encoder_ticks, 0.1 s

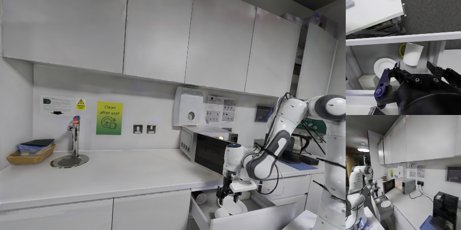R joints 7 7 33 -147 -13 151 65, 335 285 -52, 0 -6 -100, 24 97 -6, 88. Camera -119 958 480, 86 -50 -9, -49 -87 10
2129,2127,2420,375,1897,3762,2792,88

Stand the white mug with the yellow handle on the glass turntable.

2137,2211,2380,398,1843,3831,2864,88
